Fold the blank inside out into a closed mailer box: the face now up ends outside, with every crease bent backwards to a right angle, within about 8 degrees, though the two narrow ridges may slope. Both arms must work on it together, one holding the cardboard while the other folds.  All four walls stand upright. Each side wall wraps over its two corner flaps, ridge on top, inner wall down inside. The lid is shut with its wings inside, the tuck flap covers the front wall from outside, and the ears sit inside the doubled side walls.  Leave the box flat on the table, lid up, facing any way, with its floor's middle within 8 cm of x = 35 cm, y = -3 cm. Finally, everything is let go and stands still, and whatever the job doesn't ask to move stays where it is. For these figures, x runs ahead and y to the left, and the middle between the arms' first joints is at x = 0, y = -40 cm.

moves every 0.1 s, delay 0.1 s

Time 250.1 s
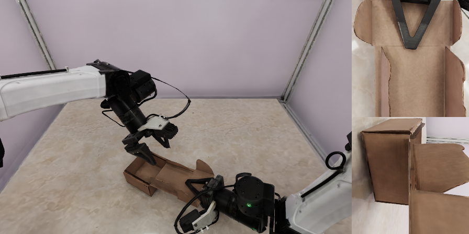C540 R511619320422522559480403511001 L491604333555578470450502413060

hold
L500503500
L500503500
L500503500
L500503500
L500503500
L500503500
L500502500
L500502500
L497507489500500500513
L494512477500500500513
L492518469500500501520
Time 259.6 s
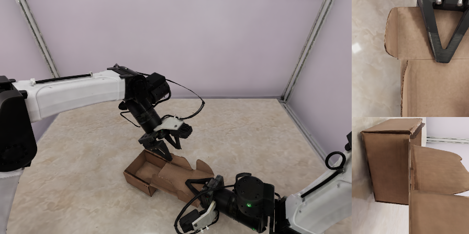C540 R511619320422522559480403511001 L501609338556577469449502414034

L510535497
L508525495501500499487
L506515494503499498487
L505507495505499497479
L505500496507498496486
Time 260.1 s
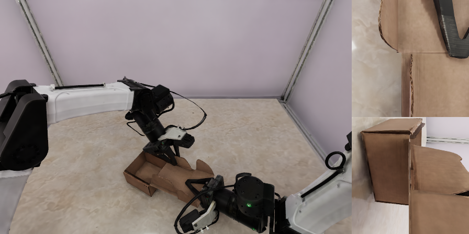C540 R511619320422522559480403511001 L502620338554578468449500414009

L504493497506498496495
R500497501 L503490496505499498500
R500497501 L503489496504499499509
R500497501 L502489495503499499509
R501497502 L502489495503499499508
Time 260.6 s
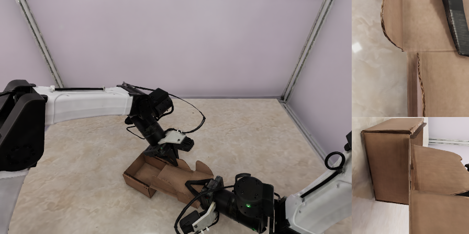C540 R511620319422523558480403511001 L503622338557577470450503413004

R500498502 L502490497503500499500
L501493500503500500500
L499498502
L498502503501499501511
L498503502501499501511
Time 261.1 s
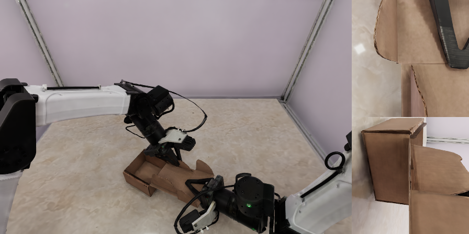C540 R511619320422522559480403511001 L503618336558577472450506413010

L499502501501500501507
L499502501
hold
hold
L495481501500500500507
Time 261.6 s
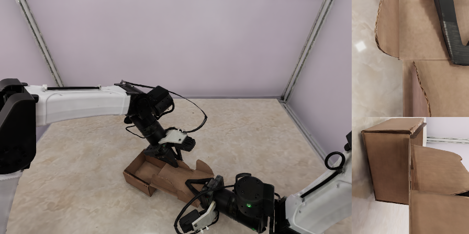C540 R511619320422522559480403511001 L503619337557578473451506413019

L491463503500500500507
L507459499498501501500
L523461495497502503500
L536474488494502506500
L542497479489503511500
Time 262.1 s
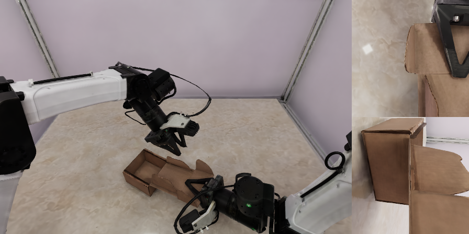C540 R511619320422522559480402511001 L508603339560576476451512414025

L533525475485502515500
L521537477485500516500
L506544482488498514500
L501544488491498510500
L499535492496497505487
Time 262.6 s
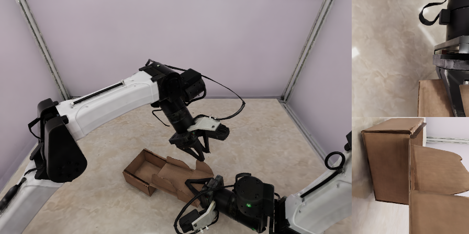C540 R511619320422522559480402511001 L521606332552579466447499416025

L501521496502497500487
L504502500507497495478
L509485503511497491486
R501498501 L508485501508498492495
R503502501 L508489498504499494500
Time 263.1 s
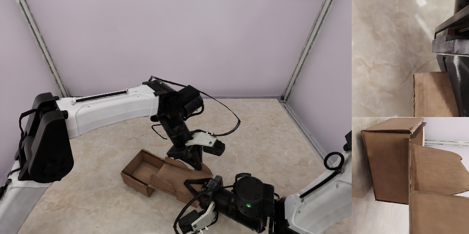C540 R510618319421521558482402510001 L519616330549581469450498414000

R504505501 L509492498502500495510
R504505500 L509492498501500496510
R504505500 L508492498500500496509
R503503500 L506493497500500497500
R502501499 L504493498
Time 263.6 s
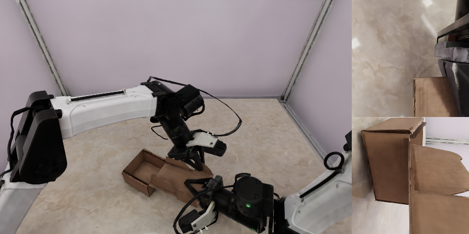C540 R511619320422522559480402510001 L520615330551581472450502413009

L502494499
L501497498
hold
L500501499
L500502499
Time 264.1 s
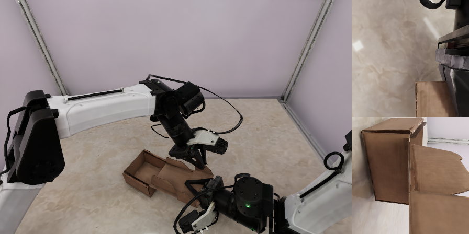C540 R511620320422523559479403510001 L521613330553580473450504413009

R500497500 L500502499
R499497500 L499502499
R499497500 L499502500
R499497500 L499502500
R500498500 L499502500
R499497500 L499502500
R499497500 L499502500
R499497500 L499502500
L499502500
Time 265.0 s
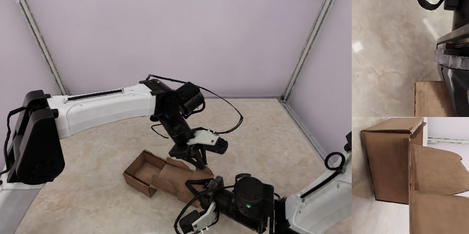C540 R511620320422523559480403511001 L521613330554580472450503413009

L499502500
L499502500499500501510
L499502500499500500510
L500502500499500500506
hold
